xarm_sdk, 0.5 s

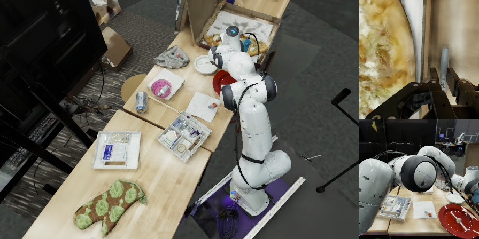R 628 -487 24, 16 -32 -93, -40 85 -36, 19. Camera 19 429 1169, 36 -30 -89, -64 -77 0
arm.set_servo_cartesian([627.6, -486.7, 23.9, -159.2, 0.5, -154.8])
arm.set_gripper_position(180)

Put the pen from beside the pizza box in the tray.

arm.set_servo_cartesian([622.1, -481.6, 10.3, -160.2, -0.1, -155.2])
arm.set_gripper_position(0)
